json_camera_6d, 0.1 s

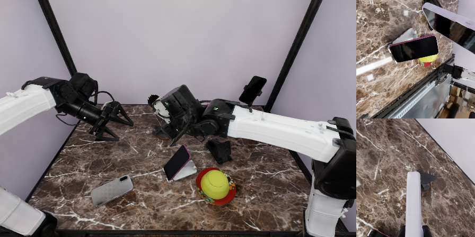R -36 12 595, -42 -2 91, 65 -71 28, 13. L -190 42 588, 76 49 42, 65 -58 -50, 94. Camera 660, 1 -76 -65
{"right": {"position": [-0.036, 0.012, 0.595], "rotation": [-0.641, -0.703, -0.307, 0.645, -0.711, 0.281], "gripper": 0.013}, "left": {"position": [-0.190, 0.042, 0.588], "rotation": [-0.002, -0.652, 0.759, 0.646, -0.580, -0.496], "gripper": 0.094}}

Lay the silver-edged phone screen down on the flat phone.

{"right": {"position": [-0.027, 0.013, 0.573], "rotation": [-0.789, -0.501, -0.356, 0.479, -0.864, 0.153], "gripper": 0.000}, "left": {"position": [-0.191, 0.044, 0.589], "rotation": [-0.001, -0.651, 0.759, 0.648, -0.579, -0.496], "gripper": 0.095}}
